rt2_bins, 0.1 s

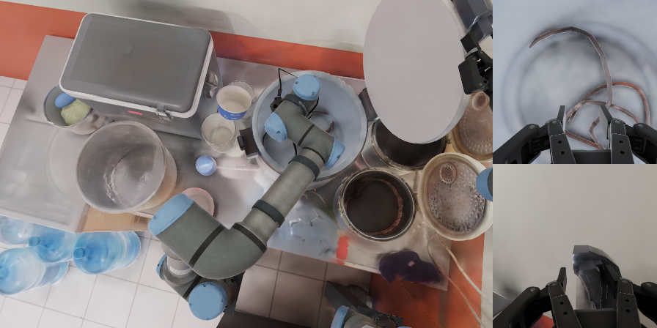R 699 -126 735, 85 53 3, 53 -84 -8, 52. L 644 157 179, -9 2 -100, 99 5 -9, 45. Camera 278 159 1224, 19 13 -97, 25 -96 -8

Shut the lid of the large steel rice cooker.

0 128 128 128 128 128 128 104 127 129 151 128 129 122 124
